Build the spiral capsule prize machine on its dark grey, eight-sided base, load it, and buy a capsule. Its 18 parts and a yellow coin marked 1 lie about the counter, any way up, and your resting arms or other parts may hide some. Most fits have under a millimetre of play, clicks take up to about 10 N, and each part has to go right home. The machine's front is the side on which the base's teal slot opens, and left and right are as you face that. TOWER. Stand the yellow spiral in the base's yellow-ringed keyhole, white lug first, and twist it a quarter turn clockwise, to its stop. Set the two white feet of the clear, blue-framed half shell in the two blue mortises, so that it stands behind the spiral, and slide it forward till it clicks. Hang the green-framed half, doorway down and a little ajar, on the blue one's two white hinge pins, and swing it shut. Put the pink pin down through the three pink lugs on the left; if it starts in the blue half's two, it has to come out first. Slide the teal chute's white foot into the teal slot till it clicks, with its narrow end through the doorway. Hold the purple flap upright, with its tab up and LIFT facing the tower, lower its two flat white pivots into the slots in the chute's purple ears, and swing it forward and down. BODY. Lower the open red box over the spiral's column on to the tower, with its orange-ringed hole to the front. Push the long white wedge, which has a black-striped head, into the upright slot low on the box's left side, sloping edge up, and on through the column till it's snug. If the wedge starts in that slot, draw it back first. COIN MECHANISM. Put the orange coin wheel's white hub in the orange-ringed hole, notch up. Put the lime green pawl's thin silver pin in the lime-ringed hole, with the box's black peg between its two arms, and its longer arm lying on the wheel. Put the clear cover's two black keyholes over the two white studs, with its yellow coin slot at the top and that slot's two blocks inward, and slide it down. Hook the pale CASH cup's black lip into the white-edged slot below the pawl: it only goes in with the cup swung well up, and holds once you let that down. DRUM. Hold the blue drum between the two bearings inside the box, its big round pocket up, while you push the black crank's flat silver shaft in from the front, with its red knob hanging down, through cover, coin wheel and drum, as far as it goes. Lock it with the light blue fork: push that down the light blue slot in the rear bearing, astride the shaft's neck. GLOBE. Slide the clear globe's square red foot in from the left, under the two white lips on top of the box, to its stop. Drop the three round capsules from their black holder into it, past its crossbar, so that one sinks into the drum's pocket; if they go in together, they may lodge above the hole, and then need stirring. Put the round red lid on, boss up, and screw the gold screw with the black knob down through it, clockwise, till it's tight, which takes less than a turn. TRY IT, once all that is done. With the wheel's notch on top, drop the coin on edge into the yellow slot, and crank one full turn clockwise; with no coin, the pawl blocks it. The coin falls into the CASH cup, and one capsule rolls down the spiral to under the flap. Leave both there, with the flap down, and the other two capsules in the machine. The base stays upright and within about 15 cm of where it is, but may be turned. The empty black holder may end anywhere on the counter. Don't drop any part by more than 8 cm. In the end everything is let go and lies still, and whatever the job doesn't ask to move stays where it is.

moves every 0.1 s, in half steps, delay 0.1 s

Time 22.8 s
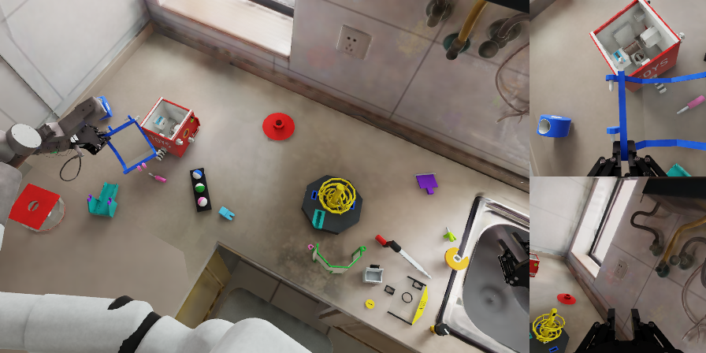C566 R605656295448491585578455543018e598706186 L395713378535579551546534418008e370654262

R411426537520464464500 L619464478521558512493
R406424533520462460500 L618466476523558512493
R401432524519462456500e544430576 L622466473523558512493
R397436519520464453500e536426577 L623470470522556510493e503490516
R400456510517468450500 L623470470524556509493e503490522
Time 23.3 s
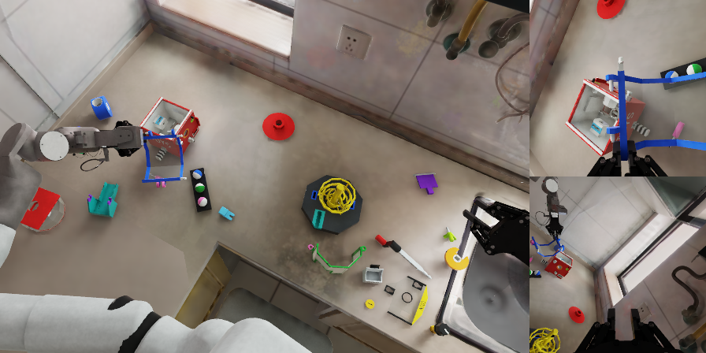C566 R581641303422504563540426554018e609689202 L425705371551574544497553415008e370654263

R399464506517468450500 L620476467523558512493
R406482501514470447500e531378517 L620478463524558509493
R415494496511474444500e523368507 L622478460523556507493
R425506495510480440500 L620476461525554506493
R430514491510482440500 L621476458526556508493
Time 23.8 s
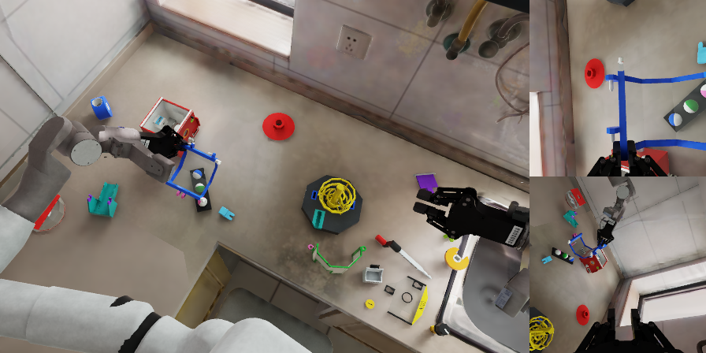C566 R558639303418536544488413548018e614664210 L454701362563571530454566441008e371655272

R436526490509482438500 L620476454528556508493
R444534491507486437500 L621478452527556506493e520510561
R457540491505492437500 L620478448529554505493e523512564
R465546490504496436500 L617484445527554506493
R480550490502502436500 L616482443529554505493
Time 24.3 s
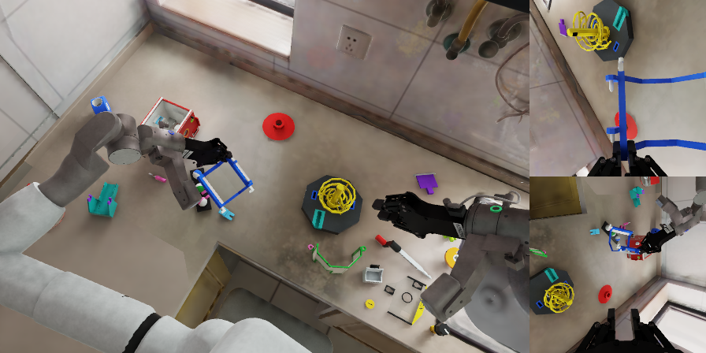C566 R546648302440570539444428542018e612642212 L480697352569571517432571482008e376658285

R490552489502504436500 L616480443531552505493
R506552485501512439500 L615480439532550502493
R515554482501518439500 L614482435532550502493
R532554477500524443500 L612482432534550501493e576548578
R543554471499530446500 L610482430536550501493e589552578
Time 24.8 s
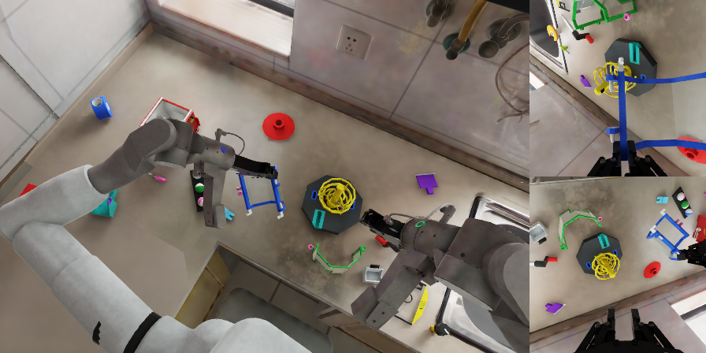C566 R548662299488589543421465550018e605623210 L508694338570572506431564533008e389666304

R551556475501528458500e458440474 L609484427534548500493
R550558479502524468500 L608484425536546501493
R541544489501516483500 L604482420539546498493
R522530495499506492500 L601484416541544497493
R511514501e483478487 L598484413542542495493e611522537
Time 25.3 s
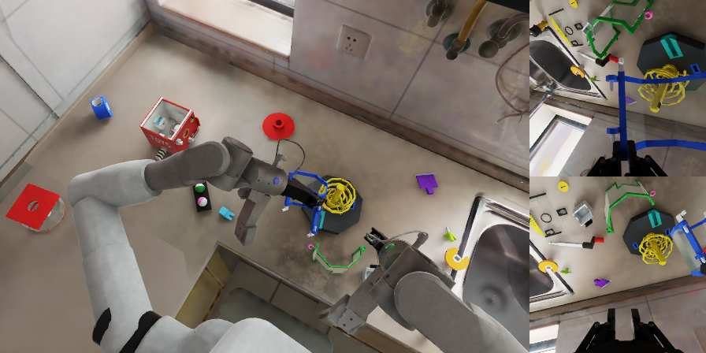C566 R559674295523587543426487566018e597612206 L536691319570571503455542579008e415675320

R504508499e478474484 L595484410544542494493e614518528
R506498498 L585482407546540491493
L576480406547540491493
L548478417541534491493
L524478433535526491493
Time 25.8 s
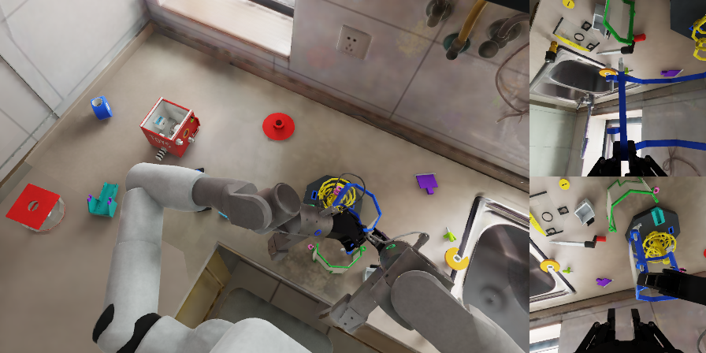C566 R559675295523587543426487566018e595610205 L555687301576565506484509598008e436678325

Re487488494 L504482461525516492493e502472506
Re487486494 L493484477515510495493e484464508
L491490499510504497493
L498494501
hold
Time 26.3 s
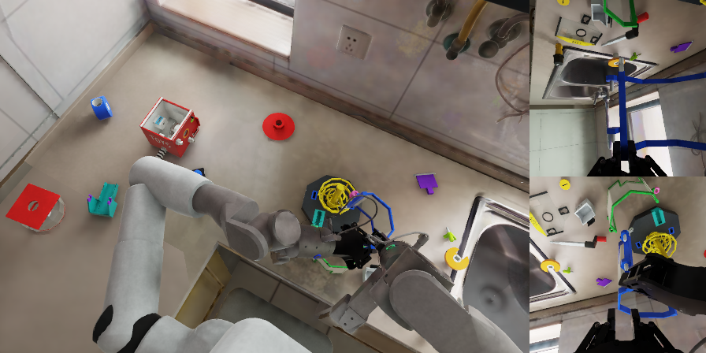C566 R559675295523588542426487566018e594609204 L556684294579560508495493600008e439674326

hold
hold
R506518506
R512534511500502500500
R514542510
R512540511
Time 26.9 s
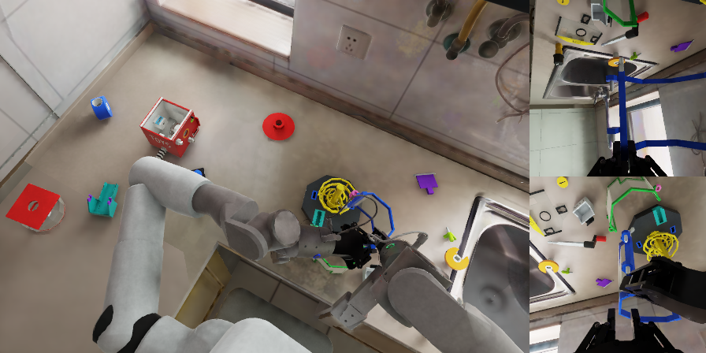C566 R561679296523587543426487566018e594609205 L556684294580560508495493600008e439674326

R510536511
R508534512
R504522507
R503510501
R500502500498502501483
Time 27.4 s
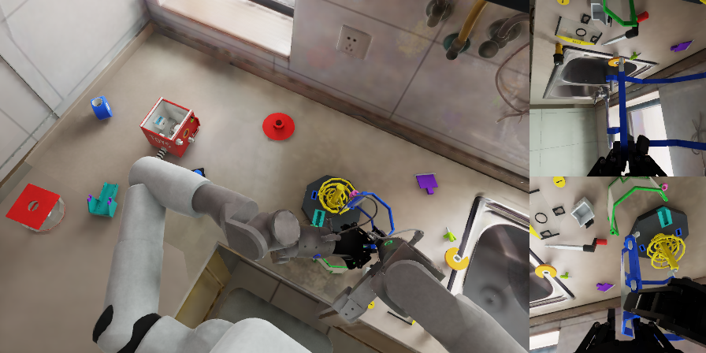C566 R563685299523587542426487567018e595610208 L556684294580560508495493600008e439674326

R500502500498502501483
R503500501500500500492
hold
hold
hold
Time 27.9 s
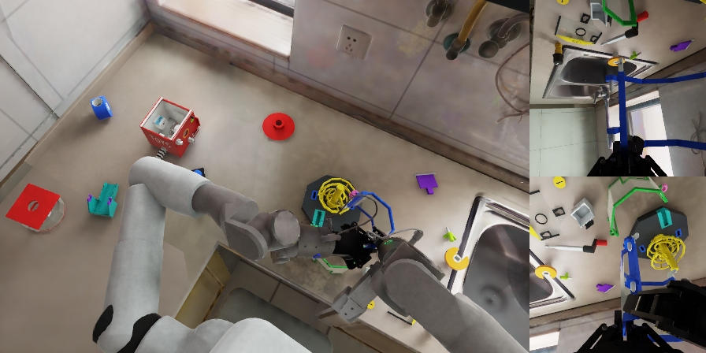C566 R562686299523588542426488567003e595610208 L556684294580560508495493600008e439674326

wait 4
L499502498500500500514
L499502498500500500512
L499502498500500500510
hold
hold
hold
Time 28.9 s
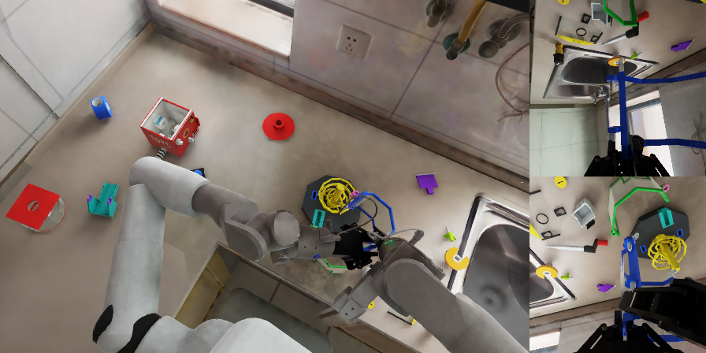C566 R563686298524588542427488567003e595610208 L556684293580560508495493600019e438674326

hold
L494496500
L490492501
L479480501
L470472499e463456504
L456462502493498498500e443450500
L444460502487496498500
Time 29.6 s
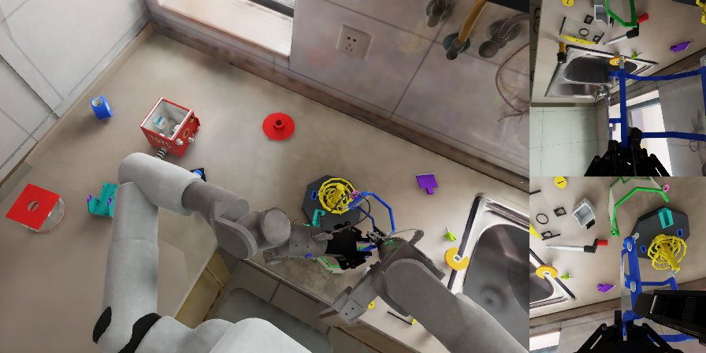C566 R563686299523588542427488567003e595610208 L549680293579560506495497600019e430670325

Re492492496 L436466517468490498500
Re492490496 L431476527451486497500
R499494509505496503498 L433490545442482496500
R494490515510492505498 L436502550442482496500
R497480535523484512498 L440512553441480498500
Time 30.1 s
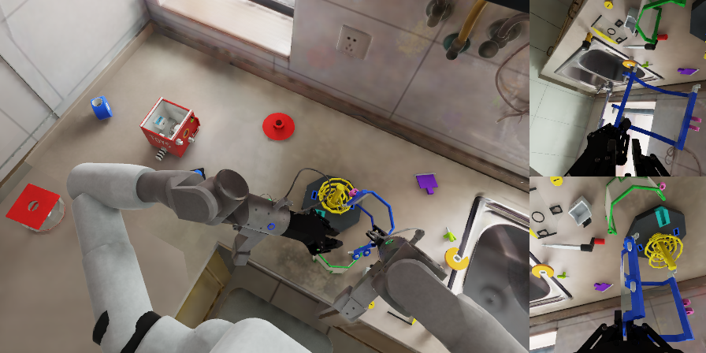C566 R562684301521586546425484564003e597612206 L533675298581558489486538592019e407669318

R498472553532476515498 L440514555441480498500
R510468564538472519498 L441516557442480498500
R514468569538468519498e562588469 L441520557442478498500
R524468574539466515498e554592480 L441524557441478498500
R524466580540464514498 L440526560441478498500
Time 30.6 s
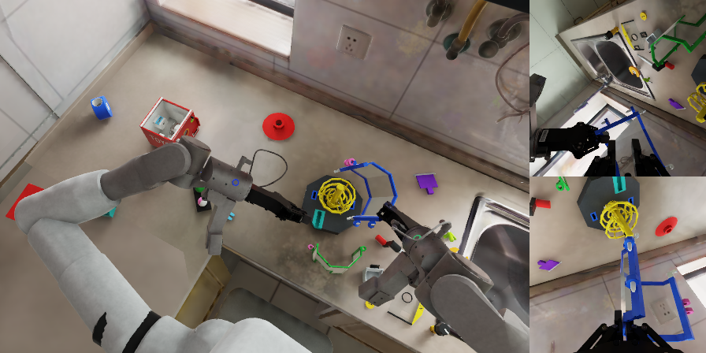C566 R564675316497569573415460534003e606624200 L520678309585547476476575561019e390669305

R532474584537464505498 L440528562443478500500
R540480590536466494498 L440528562443476500500
R541506594529468478498 L440530562442476498500
R538528597522472465498e502522575 L438532562442476498500
R518558587509474457498e491512589 L436532563444474497500
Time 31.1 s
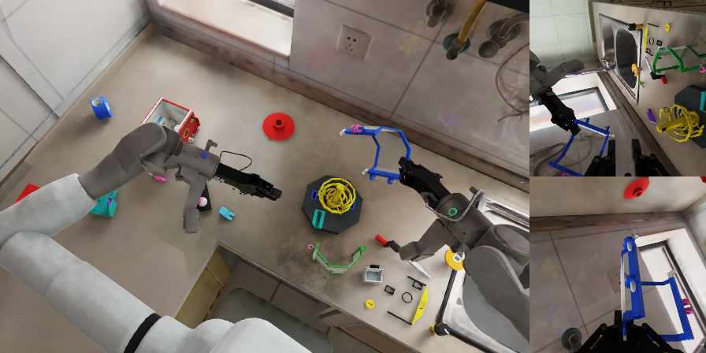C566 R573669340475544586407464491003e610634206 L505684323591530472471595510019e381664295

R502576577498476454498 L435532564444474497500
R477594558485474454498 L433532564444472497500
R468604544477472457498 L431534567446472497500
R457610524469472464498 L431534567448472496500
R458612512463476470498e453506589 L429536567448470496500
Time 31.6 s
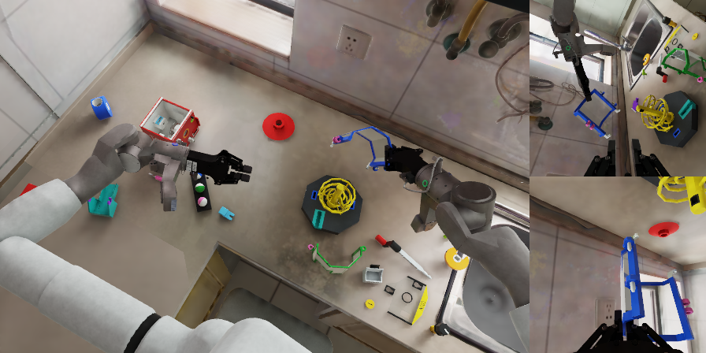C566 R571690355475560576405500469003e604634228 L489689339598514483480588457019e378660289

R457610497462478479498e455516582 L427534566448468494500
R455608490461480485498 L426534564449468493500
R467596481467486490498 L439530552456472495500e501474496
R479584480472490492498 L450524541465476495500e501472497
R491558484480494496498 L470518523476484497500
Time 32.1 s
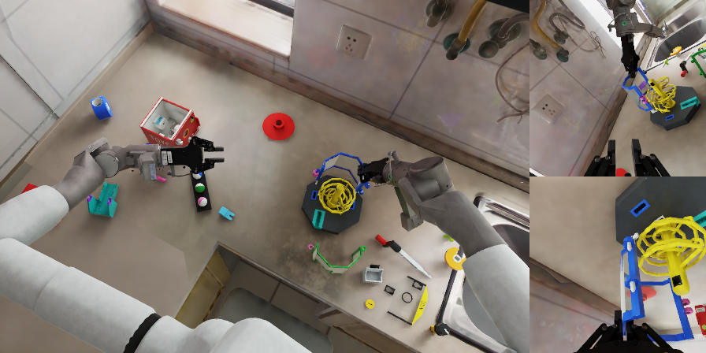C566 R562717353476585548412502452003e593636246 L472695356600503508504559420019e377655287

R494536489489496497498 L484514509485490501500
R498516494 L496502501494496500500
R498508494
R497502497
R497502497
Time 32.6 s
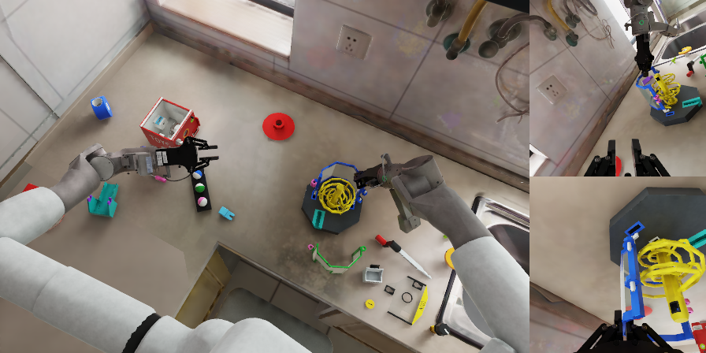C566 R562722352477587544413501451003e591638249 L470697357599504512507554416019e377653287

R497502497
R497502497
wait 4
R500502500
R500508500
R499512498499502503498
R501512497
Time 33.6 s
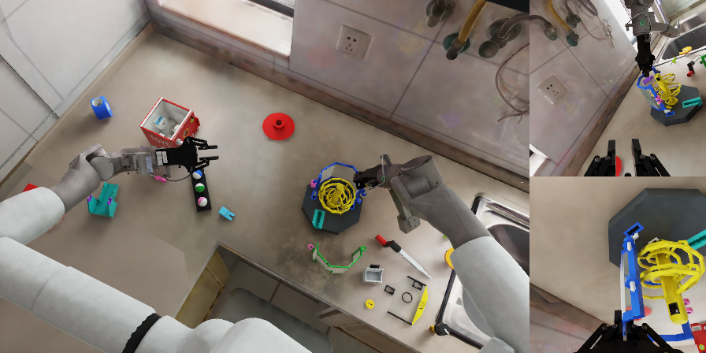C566 R561723351476587543413500451003e591638250 L470697357599504512508554416019e377653287

R503512497
R504512499
R504510499
R502510499
R502510499
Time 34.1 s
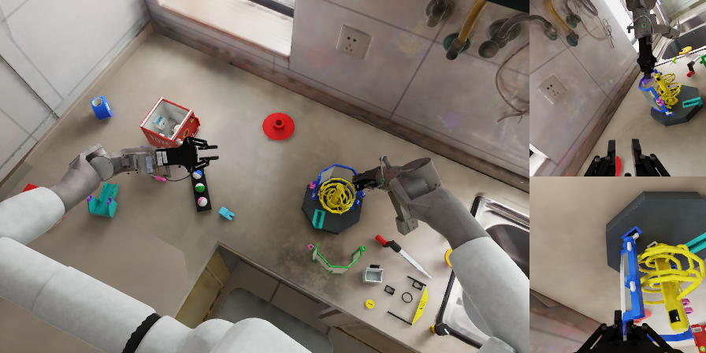C566 R561724351476587543413499451003e591639250 L470697357599504512508554416019e377653287

R504512499e508516499
R504514501e508518499
R504516499
R503520497
R500500500500500500498
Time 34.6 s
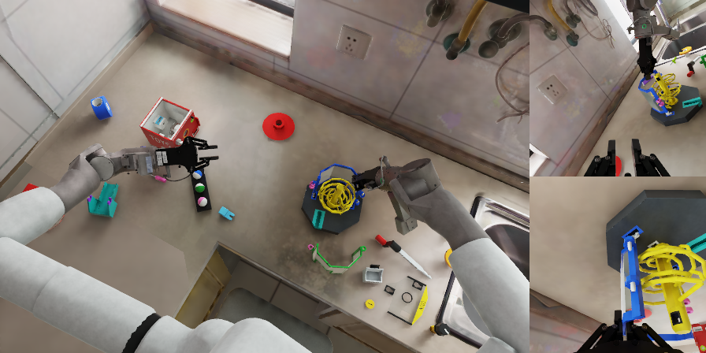C566 R561725352475587544413500451003e592641250 L470697357599504512508554416019e377653287

R500500500
hold
hold
R503502497
R506500492497500499498
R506500492
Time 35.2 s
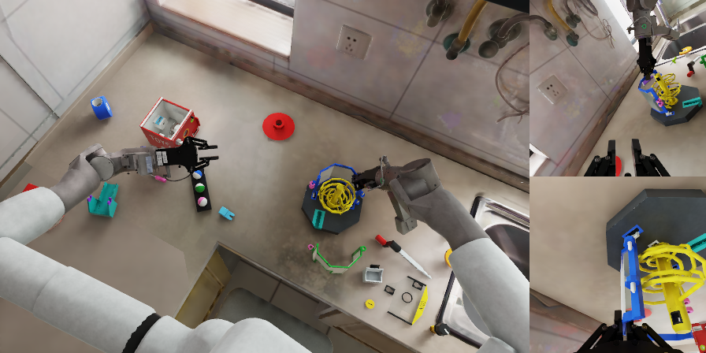C566 R561725352475587543413499451003e592641250 L470697357599504512508554416019e377653287

R503502497
R502506499
R502510499
R504512499
R503516497
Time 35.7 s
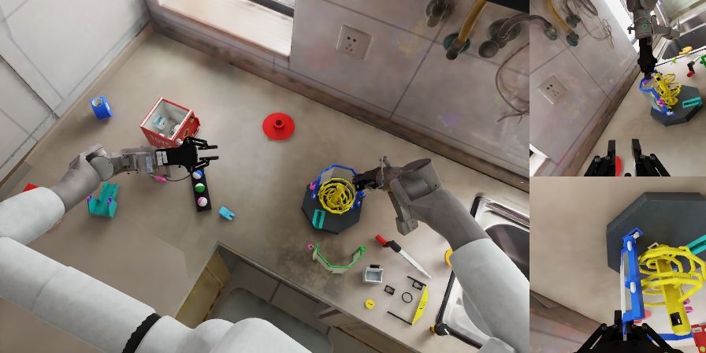C566 R562725351475587543413500451003e592641250 L470697357599504512508554416019e377653287

R501516497
R501514497
R501514497
R503514495
R503512495
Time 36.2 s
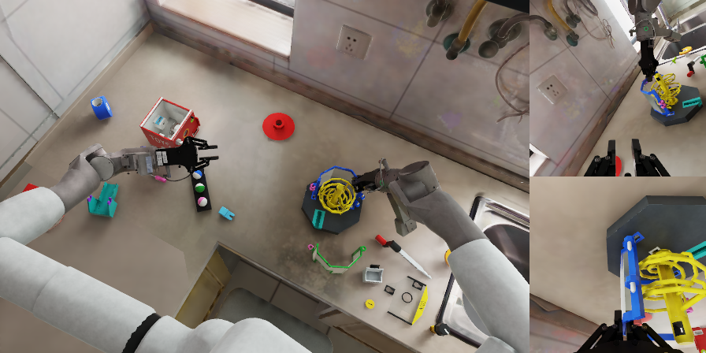C566 R562728351475587543413500451003e592642250 L470697357599504512508554416019e377653287

R503510495
R503508497
R501508497
R503508497
R503508495
R501506496
R501506497
R501506497
R501504496
R500504494
R499504492
R499504490
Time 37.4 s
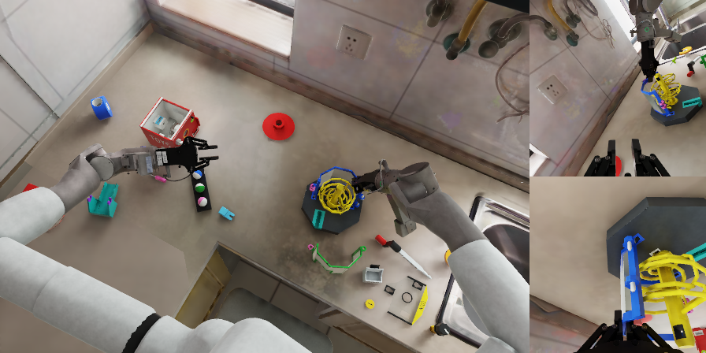C566 R562728351475587543413500451003e593643250 L470697357599504512508554416019e377653287

R496502489
R496502489
R496502489
R496504489
R494506487
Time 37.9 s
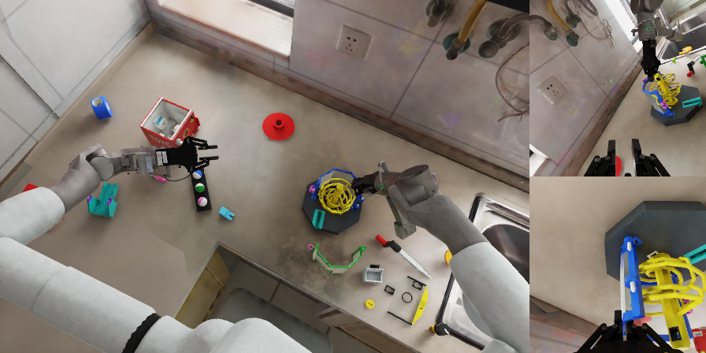C566 R562728350476587544413500451003e593642249 L470697357599504512508554416019e377653287

R492506488
R492508488494500502498
R492510488494498502498
R492510490
R492510490
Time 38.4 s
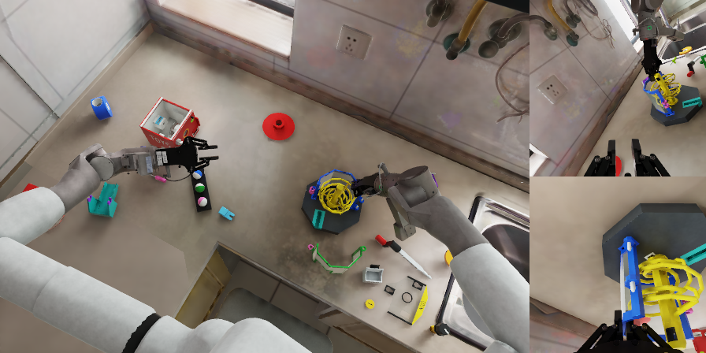C566 R561728349476587543413500451003e594642248 L470697357599504512508554416019e377653287

R493510492
R493510492
R493510492
R492510490
R492510490
R493510492
R492510490
R492510488
R492510488
R492510488
R492510490
R492510490
R492510490
R492510490
R492510490
R492510490
R496506495498500501498
R502504499
R501504497500500500514
R499504498500500500512
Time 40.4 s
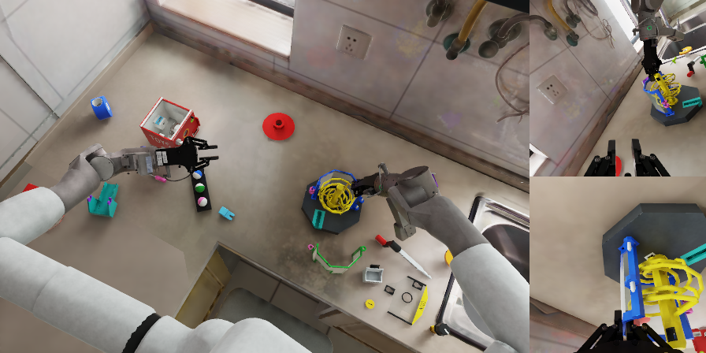C566 R561729349476587543413500451004e594642248 L470697357599504512508554416019e377653287

R499502498500500500509
hold
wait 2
R501496496
R502490493
R506476487
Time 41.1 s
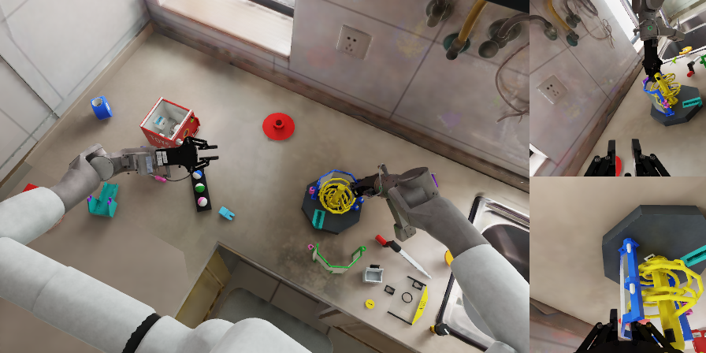C566 R561729348476587543413500451013e594641247 L470697357599504512508554416019e377653287

R511462484
R515442476
R515430470499498498500
R495436439496494495500
R476450413493492492500
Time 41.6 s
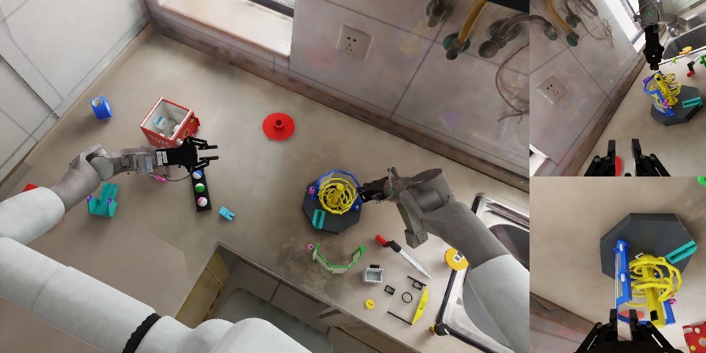C566 R563718338477589540413500450013e598635240 L470697357599504512508554416019e377653287

R454474397491488492500
R446486400491486490500e517480455
R439496398491486490500e512484465
R435498399491488492500
R438506400491488492500
